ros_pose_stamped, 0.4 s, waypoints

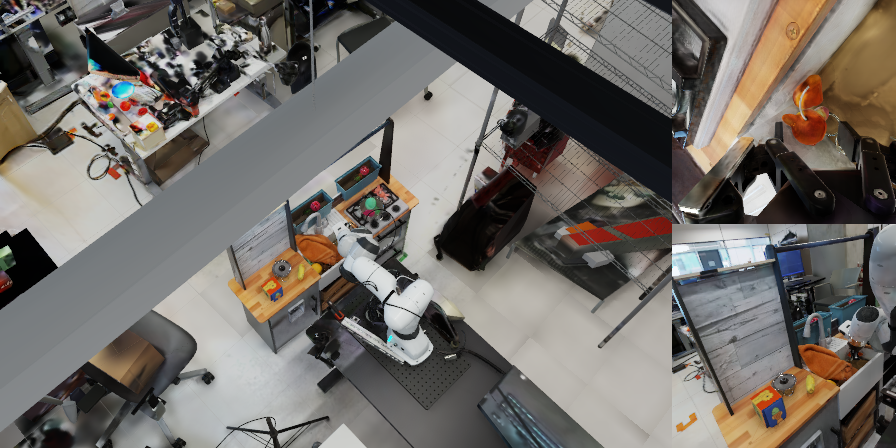R 674 -244 118, 44 -39 -81, -49 65 -58, 58. Camera -612 942 3153, 39 -34 -86, -64 -76 1
pose: {position: {x: 0.6745, y: -0.2436, z: 0.1180}, orientation: {x: -0.318, y: 0.896, z: -0.270, w: 0.148}}
gripper: {position: 0.0578}

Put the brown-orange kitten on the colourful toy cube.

pose: {position: {x: 0.6770, y: -0.2475, z: 0.1077}, orientation: {x: -0.315, y: 0.896, z: -0.278, w: 0.143}}
gripper: {position: 0.0580}
